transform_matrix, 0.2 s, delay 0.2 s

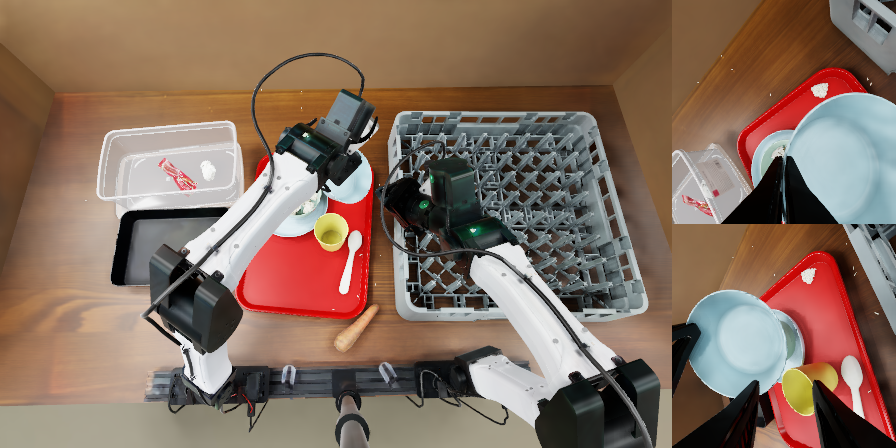R 340 -97 194, 57 50 -65, -34 -58 -74, 38. L 431 8 220, 57 -3 -82, -60 -70 -39, 4. Camera 34 8 862, 35 -1 -94, -3 -100 0
right matrix: 0.751 -0.335 0.569 0.340 -0.640 -0.583 0.501 -0.097 0.164 -0.740 -0.652 0.194; gripper: 0.038
left matrix: 0.562 -0.603 0.566 0.431 -0.716 -0.697 -0.031 0.008 0.414 -0.388 -0.824 0.220; gripper: 0.004

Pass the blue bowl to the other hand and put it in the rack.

right matrix: 0.751 -0.334 0.570 0.344 -0.640 -0.581 0.503 -0.094 0.163 -0.742 -0.650 0.190; gripper: 0.039
left matrix: 0.563 -0.604 0.564 0.431 -0.714 -0.699 -0.036 0.008 0.416 -0.382 -0.825 0.222; gripper: 0.000
